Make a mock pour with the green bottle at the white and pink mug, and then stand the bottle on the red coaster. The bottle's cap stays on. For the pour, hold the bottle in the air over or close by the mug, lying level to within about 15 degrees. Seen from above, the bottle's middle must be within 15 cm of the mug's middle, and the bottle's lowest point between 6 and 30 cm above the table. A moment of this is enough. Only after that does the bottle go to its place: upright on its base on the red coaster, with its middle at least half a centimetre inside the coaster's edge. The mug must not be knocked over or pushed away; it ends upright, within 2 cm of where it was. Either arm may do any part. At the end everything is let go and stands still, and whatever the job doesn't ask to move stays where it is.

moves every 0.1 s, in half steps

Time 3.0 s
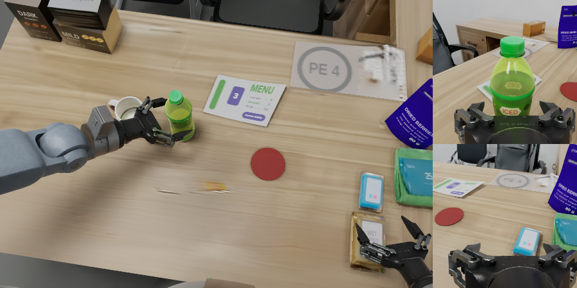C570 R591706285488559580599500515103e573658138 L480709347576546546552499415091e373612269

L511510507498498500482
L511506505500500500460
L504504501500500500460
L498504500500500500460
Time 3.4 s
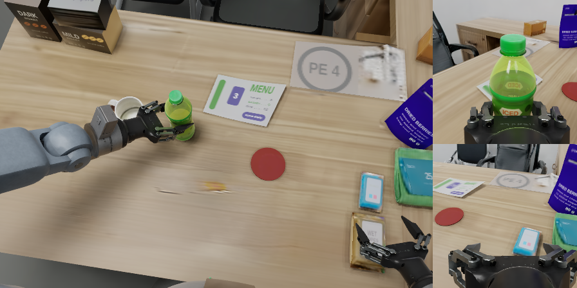C570 R591706285488559580599500515103e573658138 L481710348576546546553499415060e374612271

L500502500500500500460
L500502500500500500460
L500502500500500500460
L500468500
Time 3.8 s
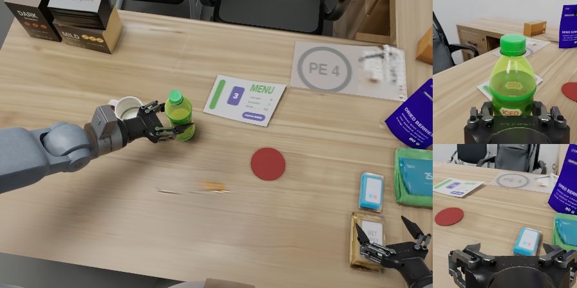C570 R591706285488559580599500515103e573658138 L481710348575547546553499415060e374612270

L500434500
L506440501
L512468500
L506492497
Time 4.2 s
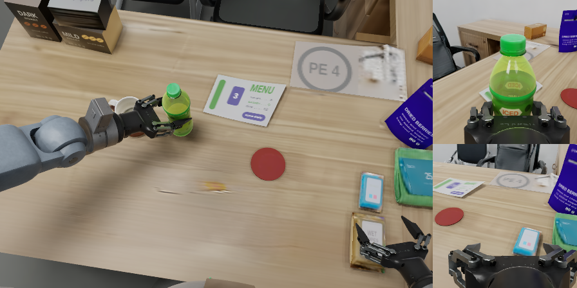C570 R591706285488559580599500515103e573658138 L481703348575547546553499415060e372611266

L506492497
L504494499
L502496500
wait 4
L495488491494496485490e489508481
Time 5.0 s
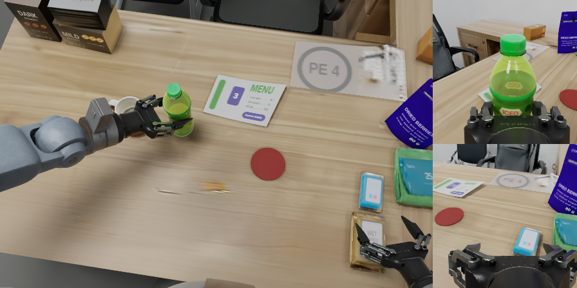C570 R591706285488559580599500515103e573658138 L481701348576545546553497415060e371611264

L474456473486484454490e472526439
L439436468483474434490e461536404
L432448477491478449490e471526417
L462478491497490478490e489510461
